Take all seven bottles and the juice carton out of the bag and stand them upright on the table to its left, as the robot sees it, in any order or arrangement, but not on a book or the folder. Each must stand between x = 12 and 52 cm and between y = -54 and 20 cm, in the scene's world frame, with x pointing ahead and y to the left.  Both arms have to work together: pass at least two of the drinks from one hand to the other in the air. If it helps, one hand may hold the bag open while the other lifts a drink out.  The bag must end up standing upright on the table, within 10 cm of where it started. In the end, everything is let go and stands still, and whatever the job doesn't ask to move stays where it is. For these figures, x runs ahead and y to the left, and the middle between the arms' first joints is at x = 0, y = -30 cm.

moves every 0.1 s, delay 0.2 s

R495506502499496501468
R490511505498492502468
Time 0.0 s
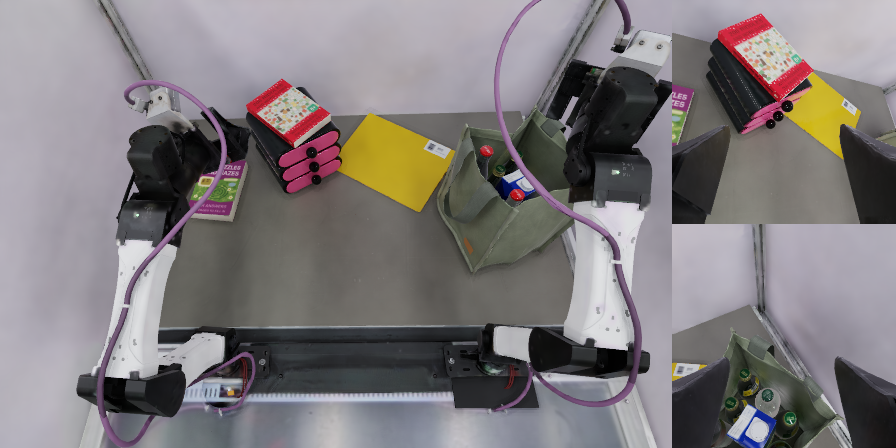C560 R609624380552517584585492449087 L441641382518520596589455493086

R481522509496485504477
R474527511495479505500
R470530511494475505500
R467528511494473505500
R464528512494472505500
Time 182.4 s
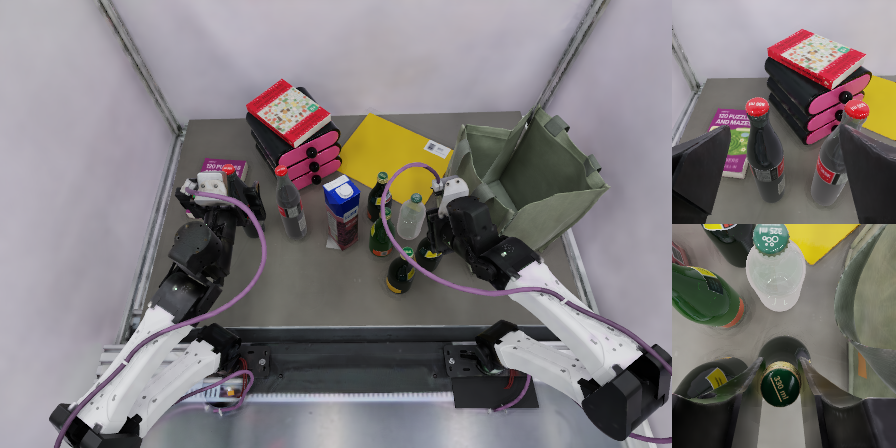C560 R549700359478563575596500528028 L441657366501494600600500499085

R501496504
R501496502
R500496501
R500497501
R500496501
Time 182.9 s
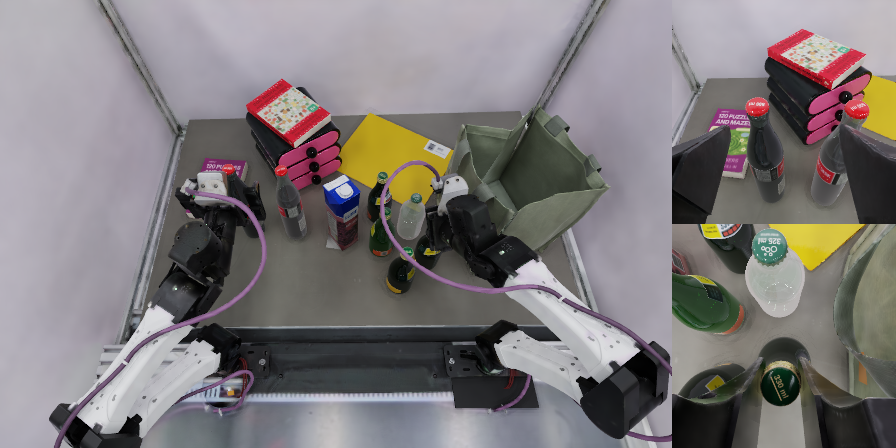C560 R549700360478562575596501527028 L441657366501494600600500499085

R500497501
R500497501
R500497501
R500497501
R500497501
R500497501
R499497501
R499497501
R499497501
R499500501
R499502501
R499502501501500501526
R499502500501500501526
R499502500501500501524
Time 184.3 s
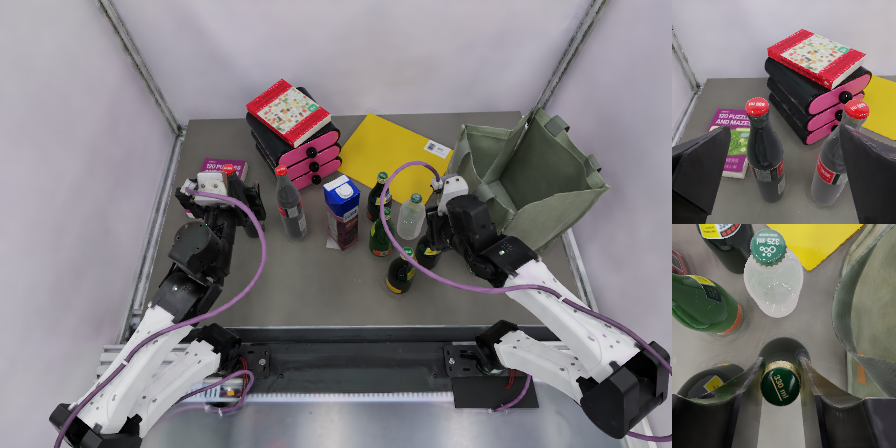C560 R549700360479562576596500527028 L441657366501494600600500499085

R502511494496500498500
R503519490492499496500
R504522488491499496500
R504522488491499496500
R505510485491499496500
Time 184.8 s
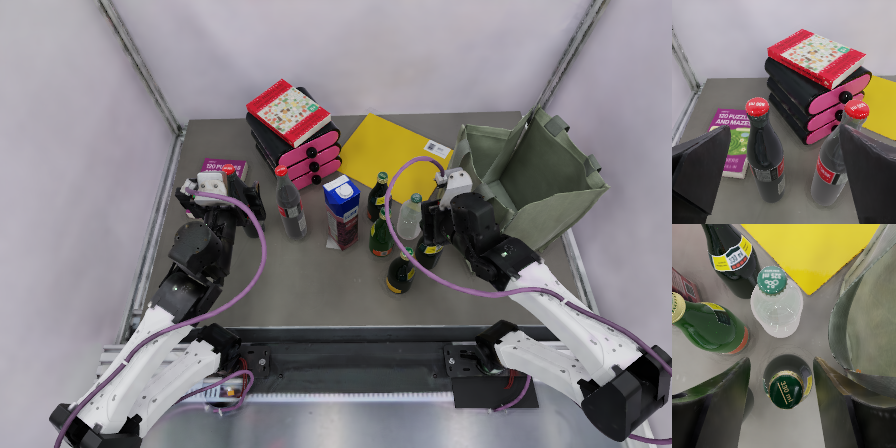C560 R548694363477554581596502526052 L441657366501494600600500499085

R505496482491499496500
R502471478493499497500
R498444478497499499500
R492432476
R491435473496501499500
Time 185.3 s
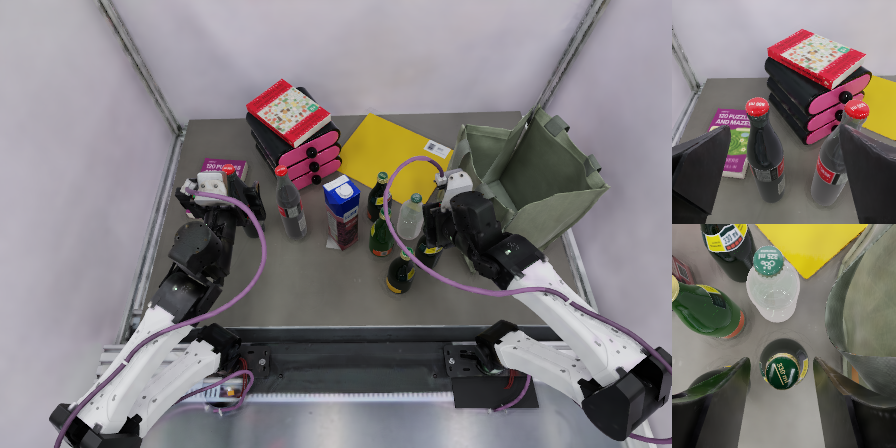C560 R549691360478559578596500527052 L441657366501494600600500499085

R494453474494503497500
R498466477493504496500
R505489483493505495500
R509501488493505495500
R511504491495504496500
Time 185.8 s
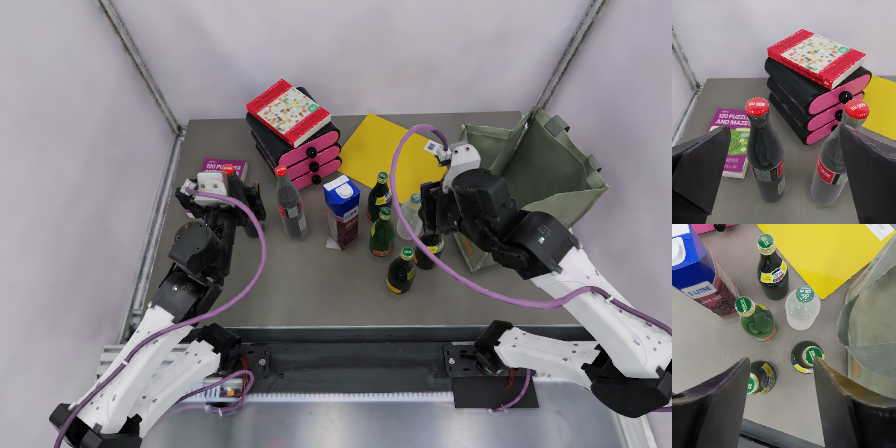C560 R541665353473556578595503531052 L441657366501494600600500499085

R508502494497503498500
R505499496
R504498497
R503497497
R502498498
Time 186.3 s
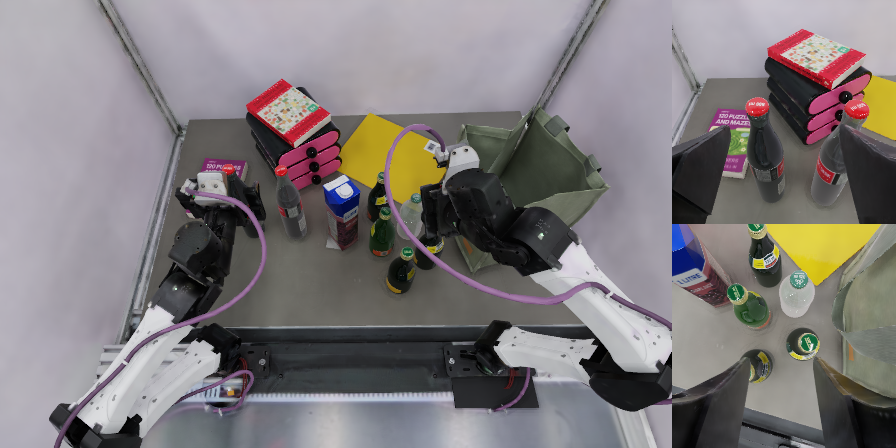C560 R543667352478560577596500528052 L441657366501494600600500499085

hold
hold
hold
hold
hold
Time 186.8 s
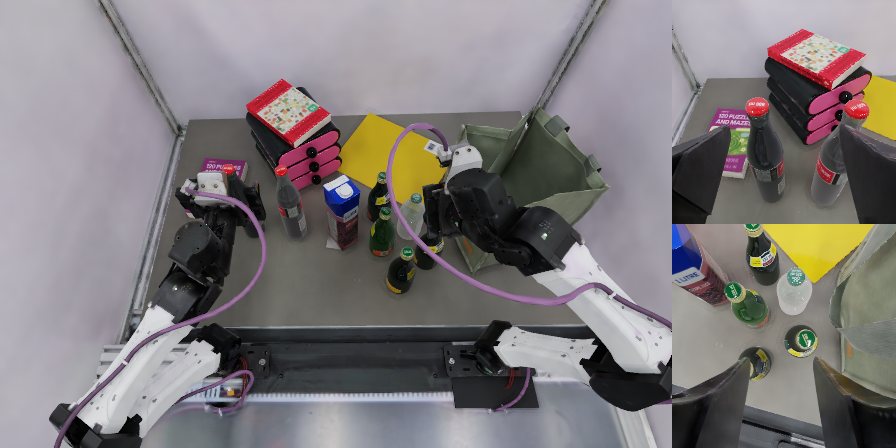C560 R544666351479561577596500526052 L441657366501494600600500499085

hold
hold
hold
hold
hold
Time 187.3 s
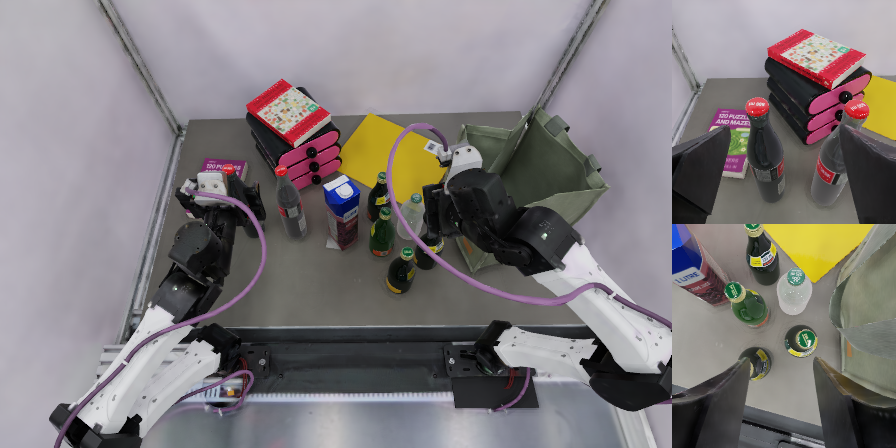C560 R544666351479561577596500527052 L441657366501494600600500499085

hold
hold
hold
hold
hold
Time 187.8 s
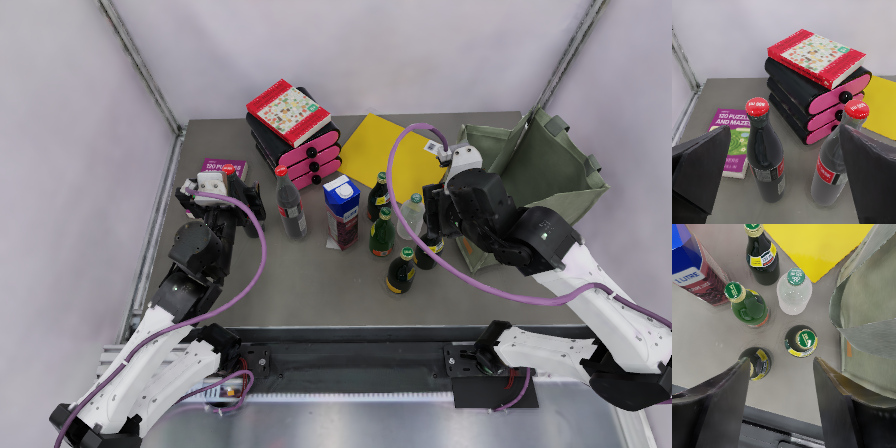C560 R544666351479561577596500527052 L441657366501494600600500499085

done
